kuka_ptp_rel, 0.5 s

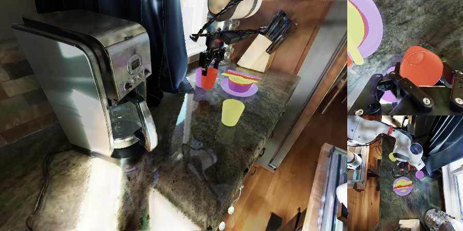R joints -2 18 -9 -107 4 126 -8, 615 -113 119, 0 0 -100, 10 100 0, 76. Camera 267 534 420, 52 -60 -61, -75 -66 2

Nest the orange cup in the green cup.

PTP_REL {A1 1.77, A2 -6.77, A3 -0.11, A4 -7.10, A5 -1.30, A6 0.45, A7 2.12}
GRIP(37.1)
